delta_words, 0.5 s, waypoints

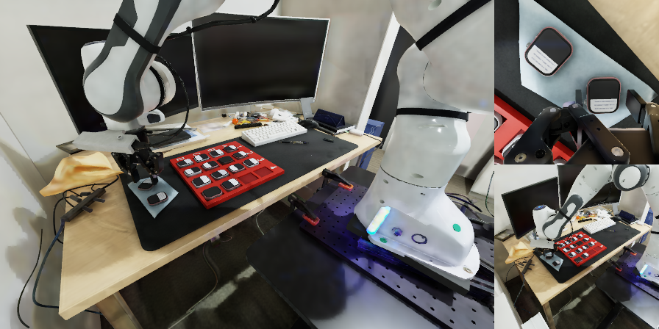R -300 338 467, -1 100 0, -99 -1 17, 56. Camera 368, 0 52 86, 100 -1 0

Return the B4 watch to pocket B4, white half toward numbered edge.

R right 44 up 12 near 47 tipnear 1 cw 19 open 10
